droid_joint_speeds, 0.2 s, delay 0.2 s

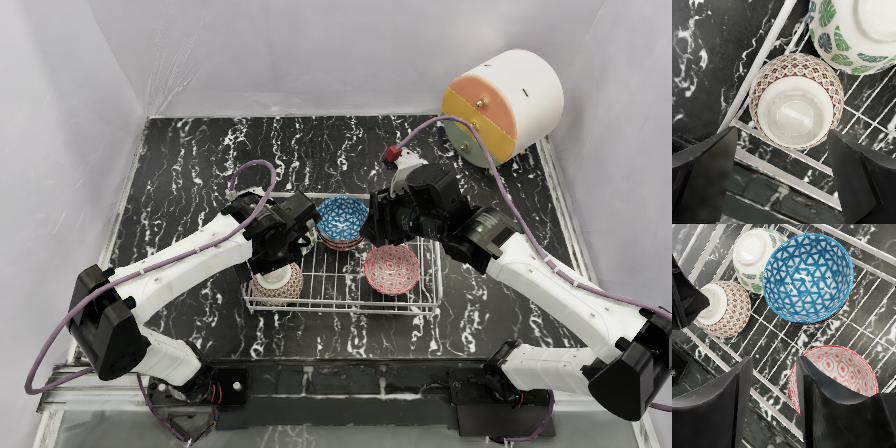R joints 43 68 63 -29 -4 22, 243 -47 238, 56 60 -57, 52 -79 -33, 36. L joints -47 82 69 -72 -30 -71, 211 163 148, 43 27 -86, 46 -89 -5, 71. Camera -194 8 960, 52 2 -85, 0 -100 -2

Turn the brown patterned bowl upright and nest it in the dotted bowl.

[-0.30, -0.02, -0.27, 0.81, -0.48, 0.46, 0.58, 0.00, -0.01, 0.00, 0.00, 0.00, -0.01, 0.17]
